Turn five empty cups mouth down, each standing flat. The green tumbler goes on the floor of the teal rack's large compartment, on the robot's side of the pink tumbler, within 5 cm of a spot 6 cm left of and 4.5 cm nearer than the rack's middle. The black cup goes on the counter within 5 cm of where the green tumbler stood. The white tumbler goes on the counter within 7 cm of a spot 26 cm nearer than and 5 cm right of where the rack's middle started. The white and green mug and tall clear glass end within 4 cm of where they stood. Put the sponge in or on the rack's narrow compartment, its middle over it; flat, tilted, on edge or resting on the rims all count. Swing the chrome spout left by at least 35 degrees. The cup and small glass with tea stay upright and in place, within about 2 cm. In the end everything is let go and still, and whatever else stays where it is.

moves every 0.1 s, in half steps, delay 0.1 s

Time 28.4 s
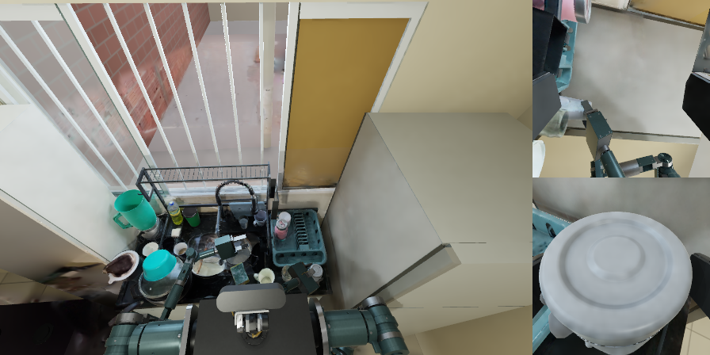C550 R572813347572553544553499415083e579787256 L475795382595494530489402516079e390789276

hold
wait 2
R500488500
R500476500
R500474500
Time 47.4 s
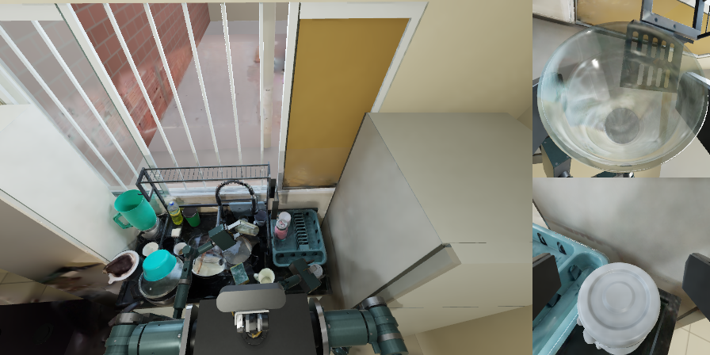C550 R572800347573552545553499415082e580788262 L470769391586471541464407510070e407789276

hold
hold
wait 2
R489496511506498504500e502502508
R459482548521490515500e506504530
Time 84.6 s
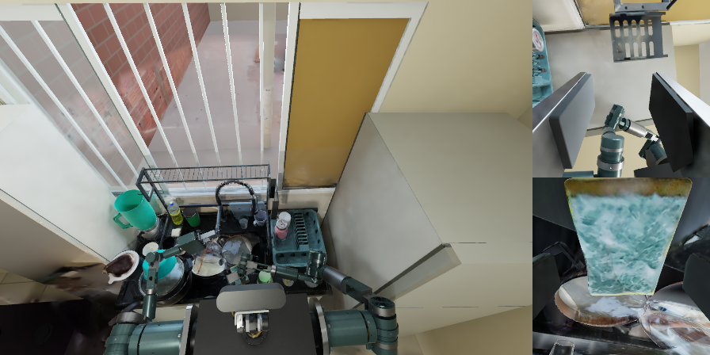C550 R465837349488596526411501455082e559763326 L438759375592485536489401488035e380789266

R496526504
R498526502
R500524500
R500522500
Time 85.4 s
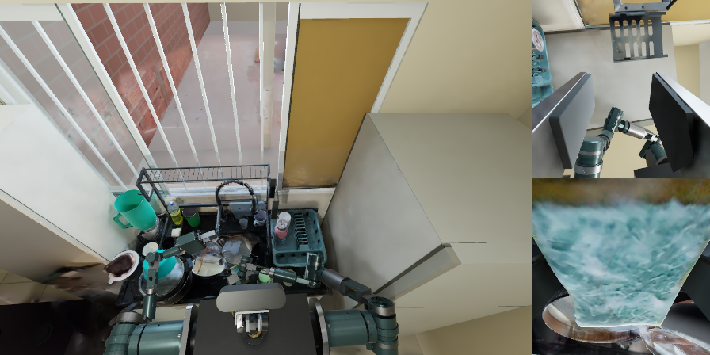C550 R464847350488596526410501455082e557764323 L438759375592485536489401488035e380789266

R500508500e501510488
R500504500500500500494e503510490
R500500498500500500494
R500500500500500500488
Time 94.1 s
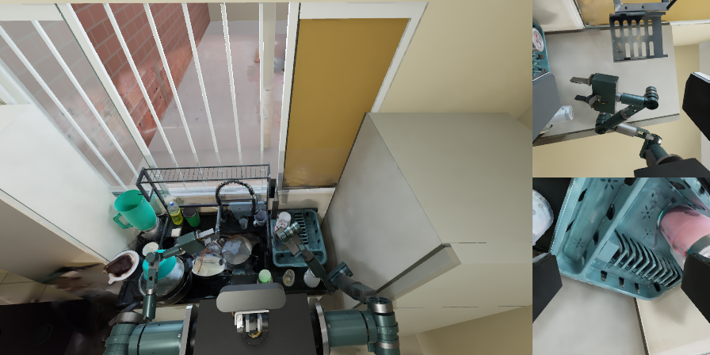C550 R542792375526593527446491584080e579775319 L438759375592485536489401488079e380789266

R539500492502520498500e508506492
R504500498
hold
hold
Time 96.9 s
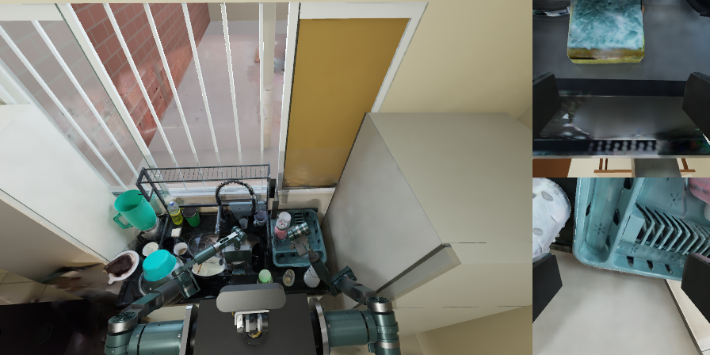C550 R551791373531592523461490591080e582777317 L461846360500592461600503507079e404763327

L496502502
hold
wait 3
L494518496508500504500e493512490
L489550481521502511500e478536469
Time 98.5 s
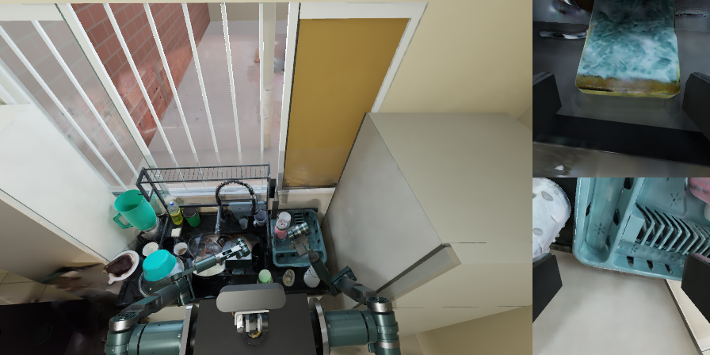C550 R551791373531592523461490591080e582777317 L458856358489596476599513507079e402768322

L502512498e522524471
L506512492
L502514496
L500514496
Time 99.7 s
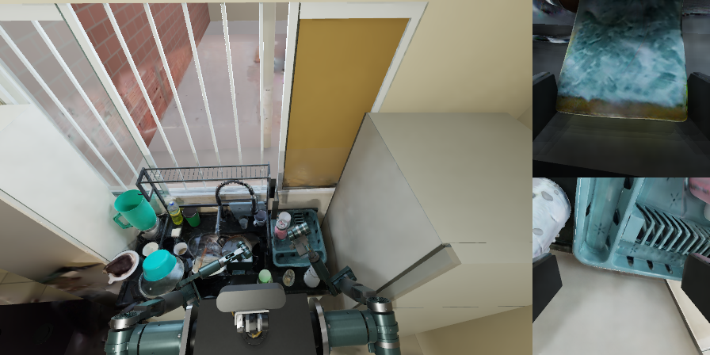C550 R551791373531592523461490591080e582777317 L459864357489596476599513507079e409772316

Le509506490
L502502500e509506490
L506504496
L504504498
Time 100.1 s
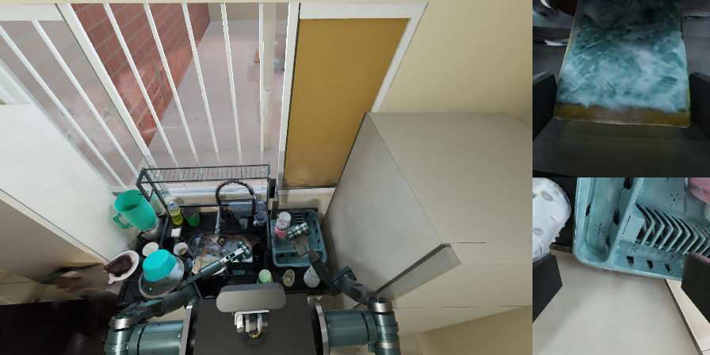C550 R551791373531592523461490591080e582777317 L459864358489596476599513507079e410773315

L502504500
L502504500
L504504500
L504504500
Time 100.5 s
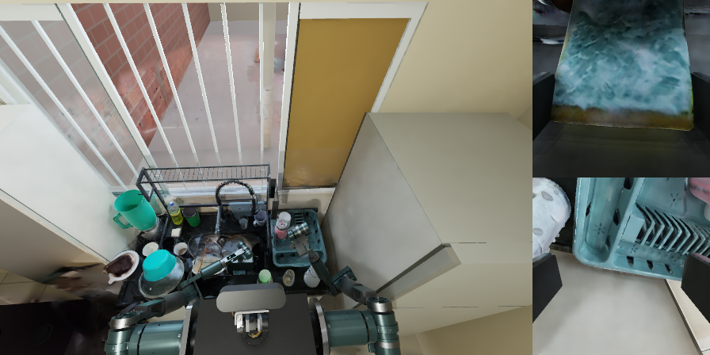C550 R551791373531592523461490591080e582777317 L460866357489596476599513507079e411773315

L502504500
L502502500
hold
L502502500
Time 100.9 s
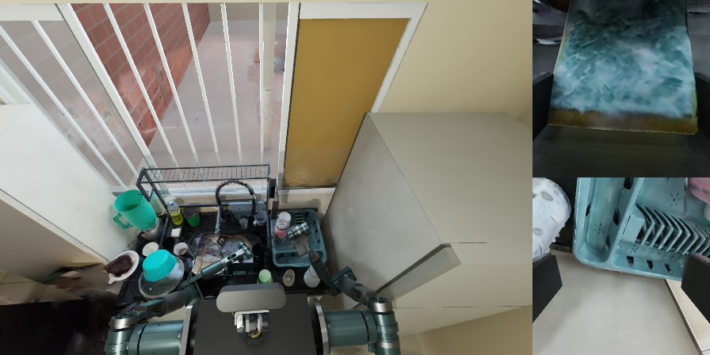C550 R551791373531592523461490591080e582777317 L460866357489596476599513507079e412772315

L502506500
L502504500
hold
hold
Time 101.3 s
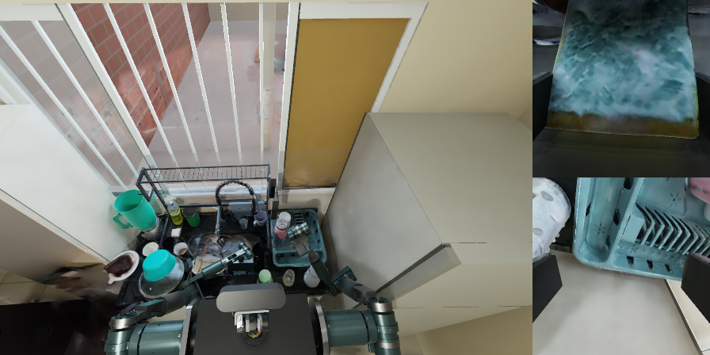C550 R551791373531592523461490591080e582777317 L460867357489596476599513507079e412772315

hold
hold
L500502498506500500500
L500506496512502501500
L502506494506502500494
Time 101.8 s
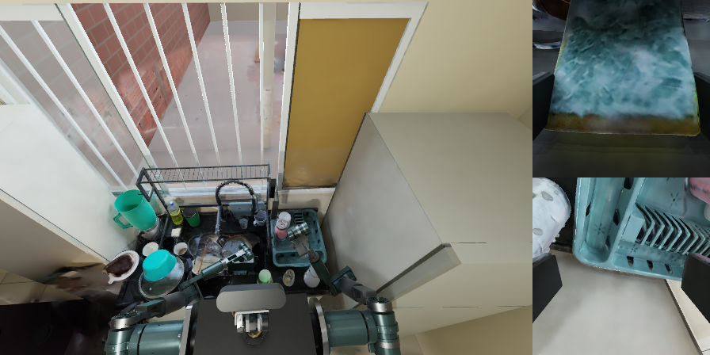C550 R551791373531592523461490591080e582777317 L461867358489597479599513507079e412773314

L500504496500500500494
L500500500500500500488
L498500500500500500488
L500500500500500500488
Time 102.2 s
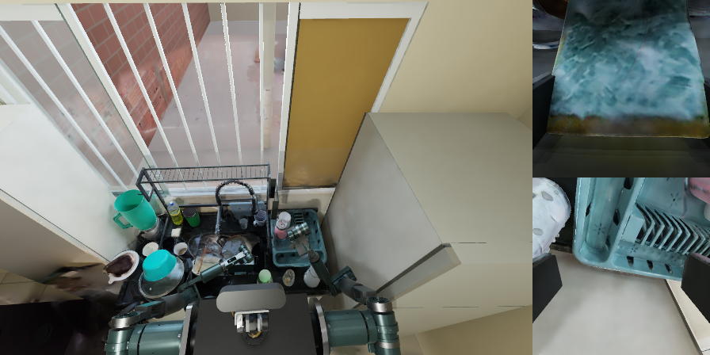C550 R551791373531592523461490591080e582777317 L461868357489597481599513506073e411774313

L500500500500500500494
L500500500500500500494
L500492502494498500494
L500484504488498499504
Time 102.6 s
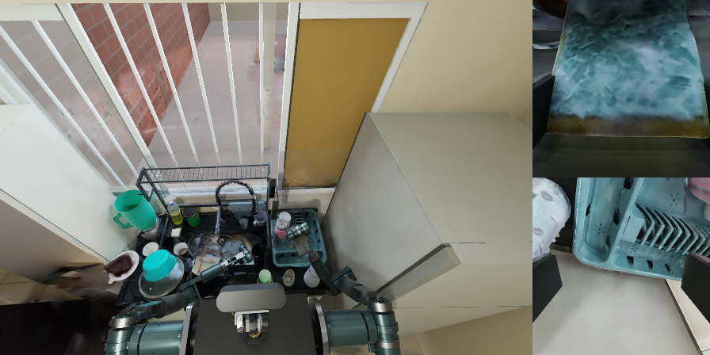C550 R551791373531592523461490591080e582777317 L461867357489597480599513506073e411774313

L500478508484498497500
L501474512482498495500
L499478512486498497500
L499476510488498497500
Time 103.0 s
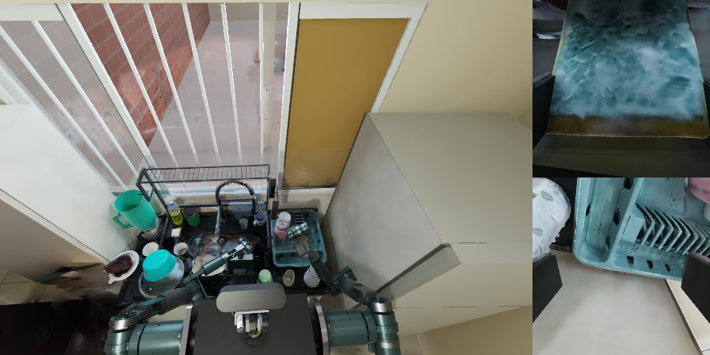C550 R551791373531592523461490591080e582777317 L461863358491594468599511507073e414768319

L500474506488498495500
L500472508488498495500
L500476506490500495500e498472528
L502474504494500496500e491478523
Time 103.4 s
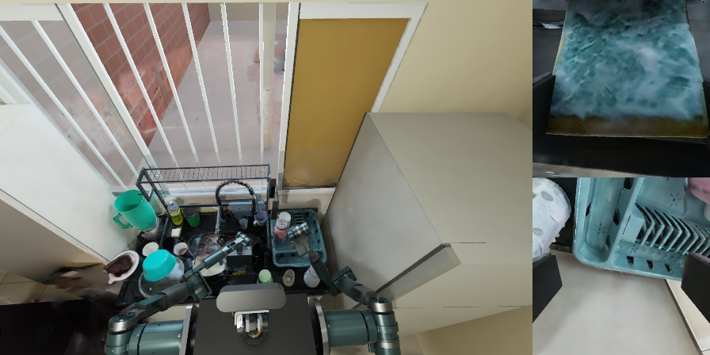C550 R551791373531592523461490591080e582777317 L461858359495591459599509507073e416763324

L498472504494500498500
L496474502492500498500
L500472502494500498500
L500472502494500498500
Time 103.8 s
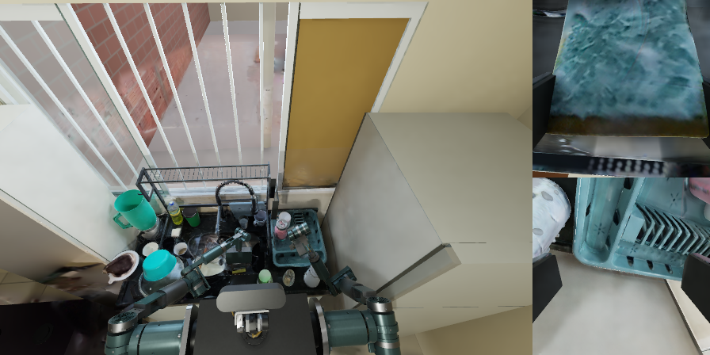C550 R551791373531592523461490591080e582777317 L461852359497589454600507507073e415760327

L500484502
L500484500
L500478494e472508500
L502476492502500498500e470510500
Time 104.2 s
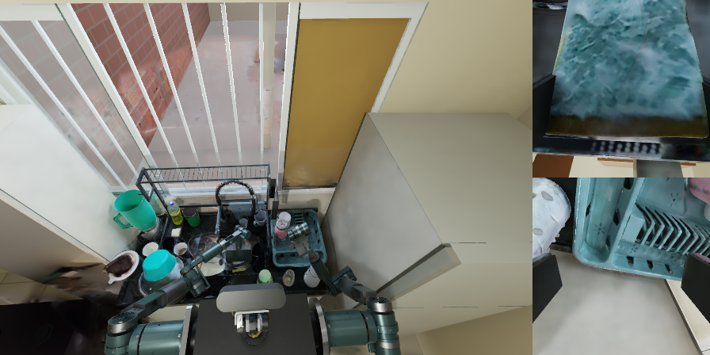C550 R551791373531592523461490591080e582777317 L462847359499588452600505507073e414760328

L496476496
L498474494
L498474492502500502500
L498484496
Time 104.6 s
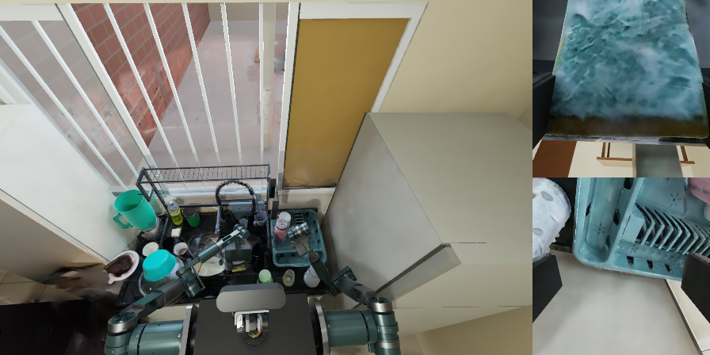C550 R551791373531592523461490591080e582777317 L462841358499588453600505507073e409762327

L500484496504500500500
L500478492
L501476490504502498500
L500476492506502500500
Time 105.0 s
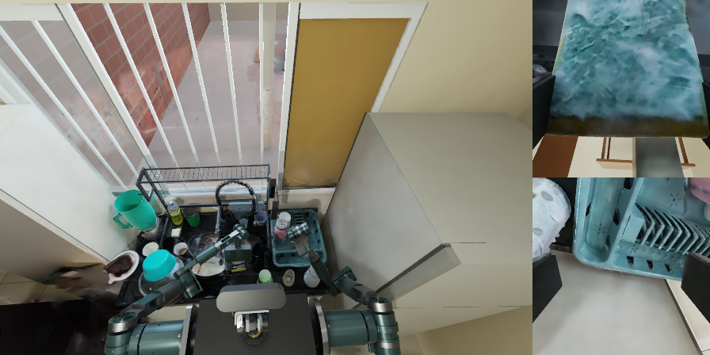C550 R551791373531592523461490591080e582777317 L462837356499590456600505507073e406763326

L500476492506500500500
L502476492506500500500
L500478492
L500488496
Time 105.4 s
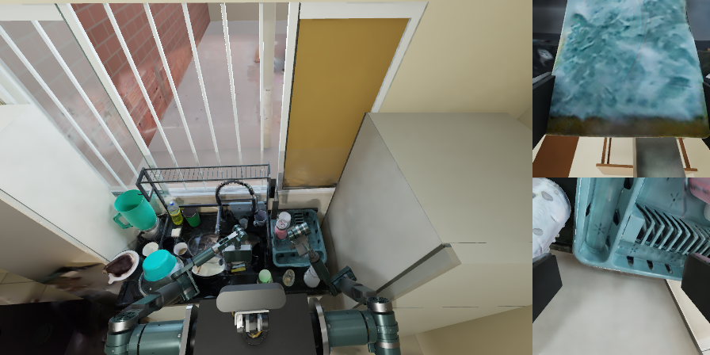C550 R551791373531592523461490591080e582777317 L462831355498591459600505507073e403765324

hold
hold
hold
L522480503505508490500e500500500
L579426515516530467500e510494505
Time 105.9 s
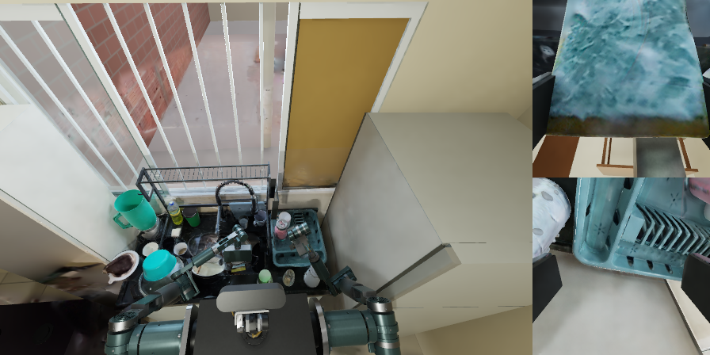C550 R551791373531592523461490591080e582777317 L463829355499592460600504506073e403765324

L629366518527552444500e523486509
L644328511536562434500e527482512
L620332497536556442500e525482512
L573386490524538463500e519488509
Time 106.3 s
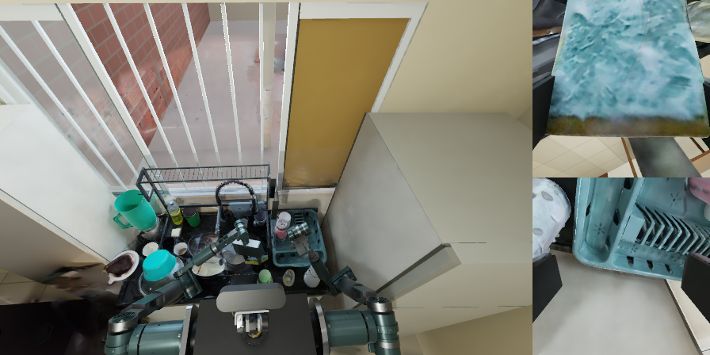C550 R551791373531592523461490591080e582777317 L488801356524594476588468465073e406763326

L526456496509514487500e508496502
L504492500
hold
hold
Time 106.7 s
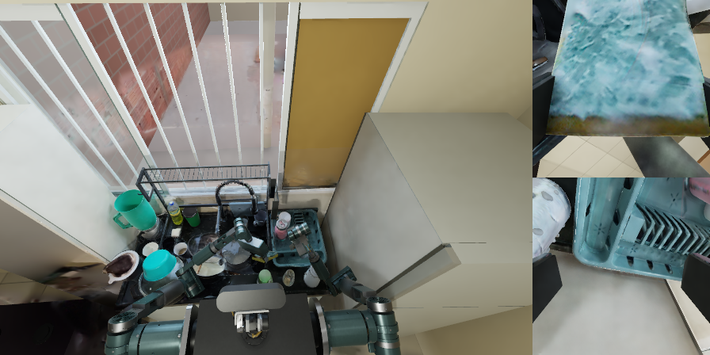C550 R551791373531592523461490591080e582777317 L495790356533592479579461452073e409762327

hold
L504506502502502498500e500504496
L517522509508504494500e501512490
L533544518515510489500e503520480
L545562523523516485500e506530470
L550574527529518486500e506536462
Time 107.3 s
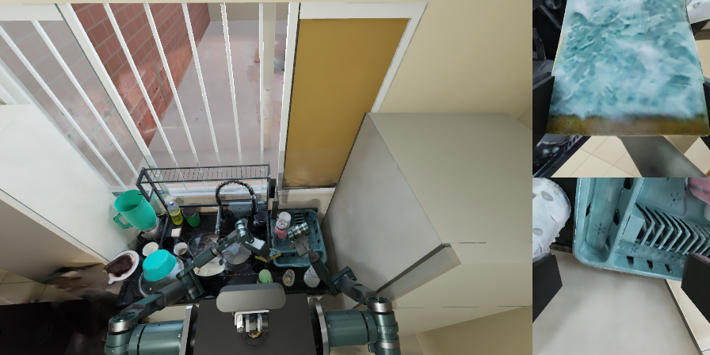C550 R551791373531592523461490591080e582777317 L500797360538592486574461445073e409765324

L553580525533522486500e509538456
L555580523539526486500e507538452
L551576517543530489500e507538450
L548568509543530493500e507534450
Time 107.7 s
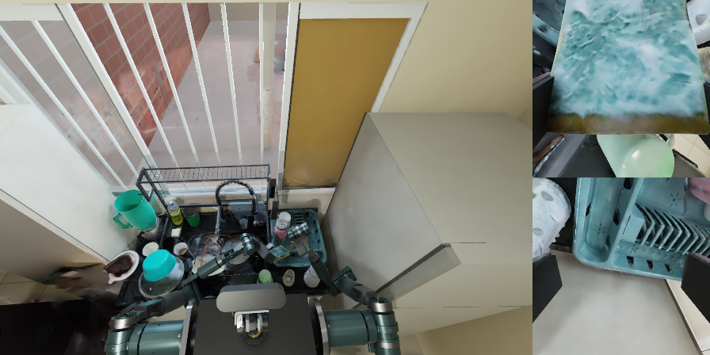C550 R551791373531592523461490591080e582777317 L512813366547588505557474422073e411773315

L544558503538528494500e509528454
L538544498532526496500e506524460
L528530496524520497500e506516470
L516518493514512499500e501510482
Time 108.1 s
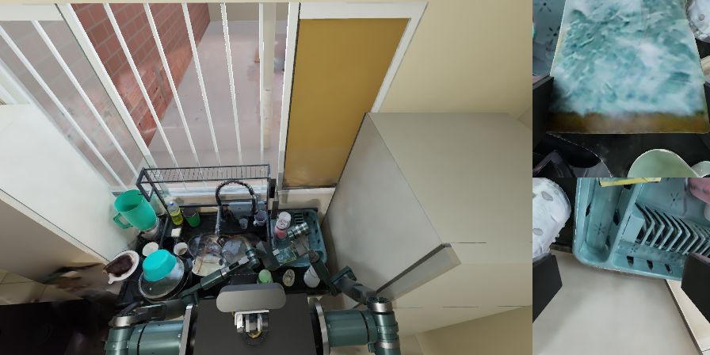C550 R551791373531592523461490591080e582777317 L521824368554582519539496408073e412778306

L504508496506504500500e498504492
hold
hold
hold
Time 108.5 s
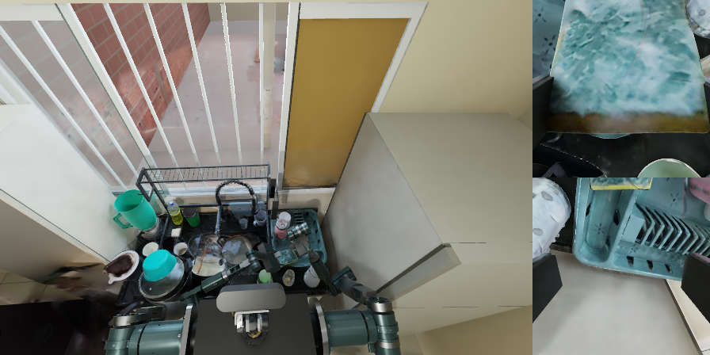C550 R551791373531592523461490591080e582777317 L523825367555581521535500406073e413779304

hold
L508508500500500500490
L516516501
L516518501
L510510501
L504512500e513506485
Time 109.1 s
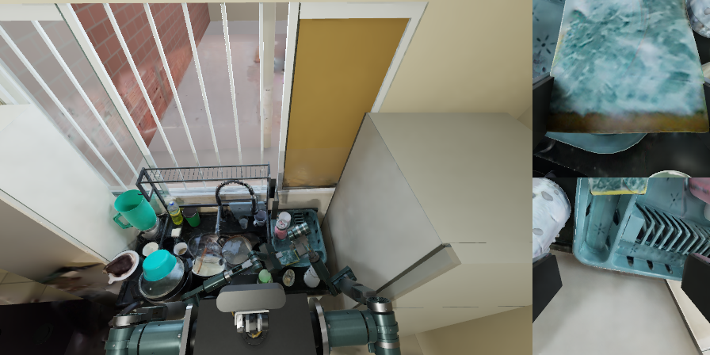C550 R551791373531592523461490591080e582777317 L525828367554581521536500407073e415779304

L500516500e511508483
L500510498
L500504500500500500514
L500500500500500500508
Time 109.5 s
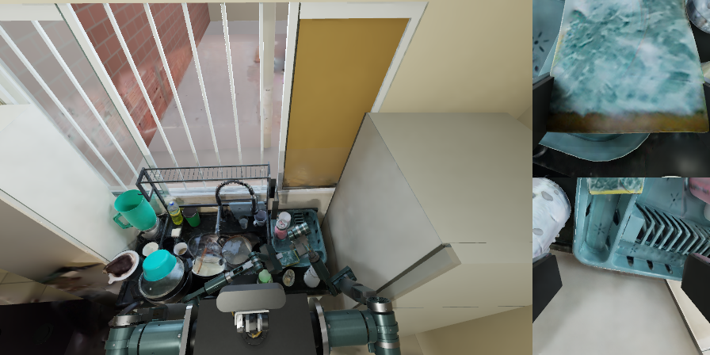C550 R551791373531592523461490591080e582777317 L526831367554581521535500406075e416780302

hold
hold
hold
hold
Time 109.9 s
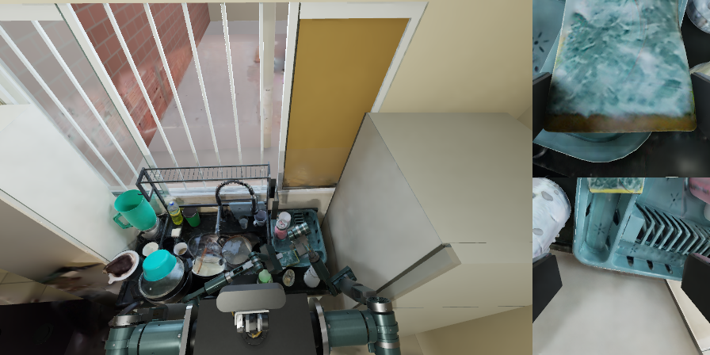C550 R551791373531592523461490591080e582777317 L526831367555581521535500406079e416780302

L500488500
L500476500
L502472500
L502472500
L500472500
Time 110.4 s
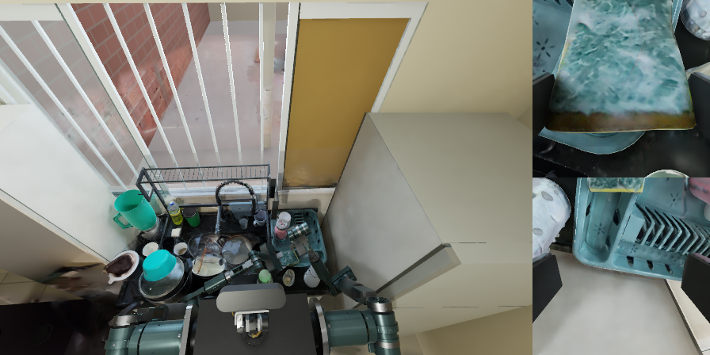C550 R551791373531592523461490591080e582777317 L526826367554581521535500406079e417779302

L500480502
L502490502
hold
hold
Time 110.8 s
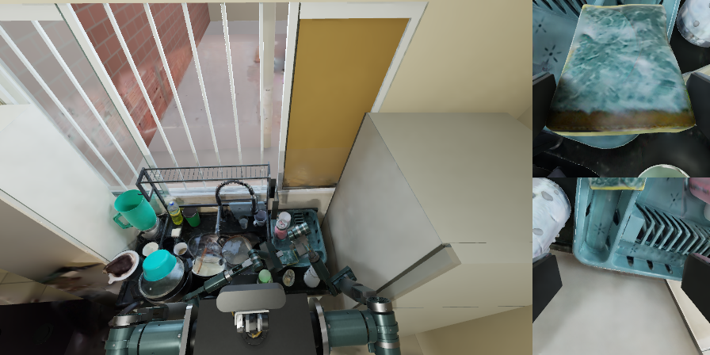C550 R551791373531592523461490591080e582777317 L526823367554581521535501406079e417779303

hold
hold
hold
hold
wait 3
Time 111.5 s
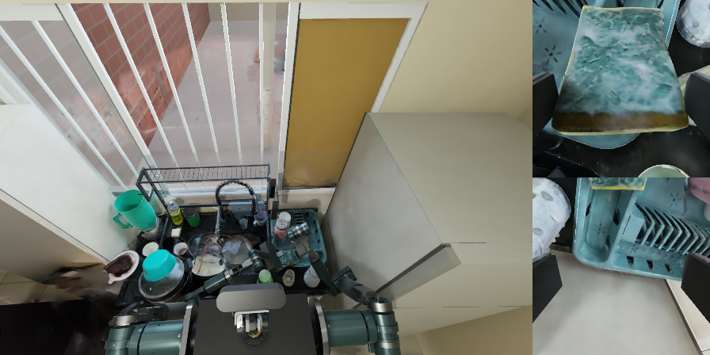C550 R551791373531592523461490591080e582777317 L526823367555581521535500406079e417779303

hold
hold
hold
hold
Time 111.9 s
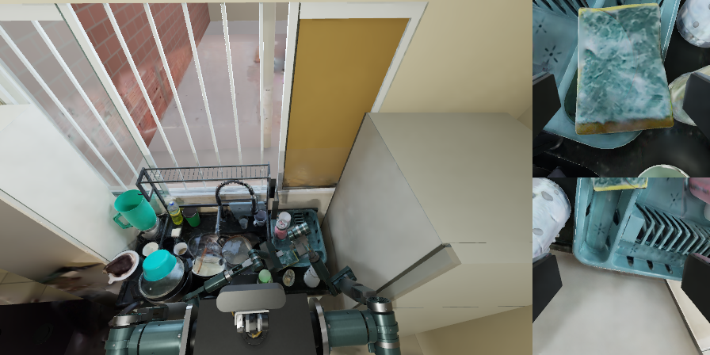C550 R551791373531592523461490591080e582777317 L526823367555581521535500406079e416779304

L488482501500504498500e488498507
L460438502498512498500e462492528
L440404498498520498500e445486543
L450420501502518498500e456486535
L478466505502506500500e481494515
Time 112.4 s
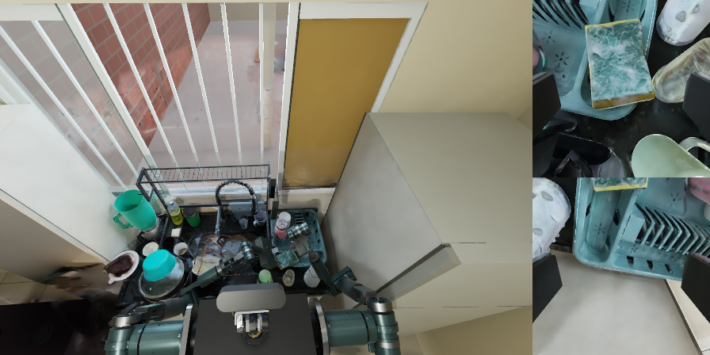C550 R551791373531592523461490591080e582777317 L518808366558580514525498403079e410777308

L496494502
hold
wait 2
L462496530500492504500e481496511
L364474602499470512500e436480536
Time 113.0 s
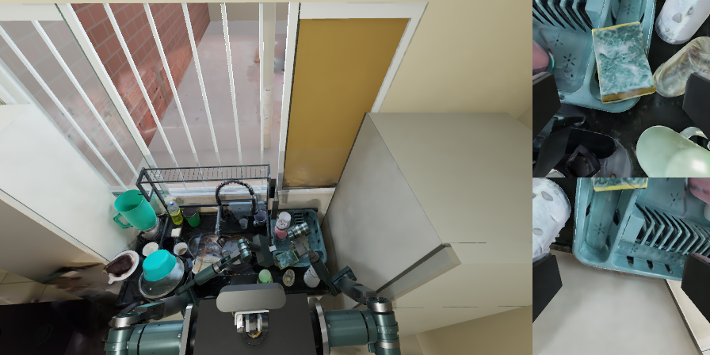C550 R551791373531592523461490591080e582777317 L515806367557581513525499403079e406776311

L253430676501444520500e388456561
L333446616501462514500e425466542
L309410613505456512500e415454541
L213344639507430512500e375426551
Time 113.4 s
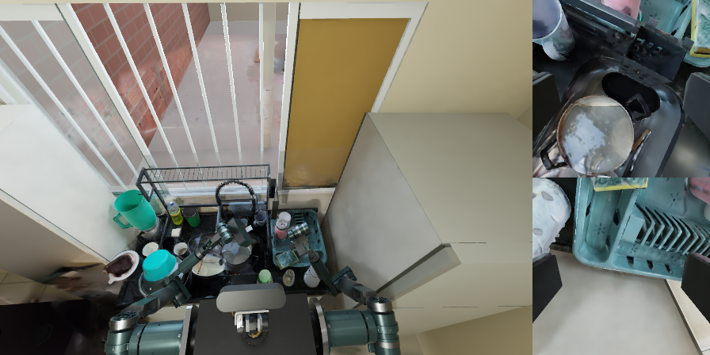C550 R551791373531592523461490591080e582777317 L476795394541587528554502416079e390769320

L312386593510456507500e418448531
L359400552510468505500e437456518
L363402538508466502500e441456514
L428444524508482500500e470478506
